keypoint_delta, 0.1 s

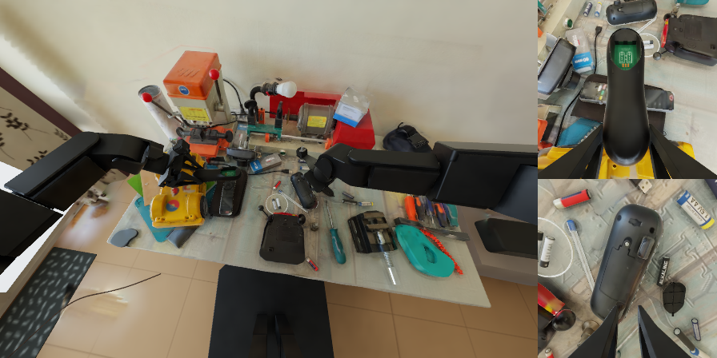R 155 511 263, -8 100 6, 78 2 63, 18. L -201 435 256, 69 72 7, 10 0 -99, 41. Base. Camera 594, 1 87 49, 100 -1 0

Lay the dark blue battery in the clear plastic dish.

R530500505498500492500500504 L500500500499500510501500490 B500500500
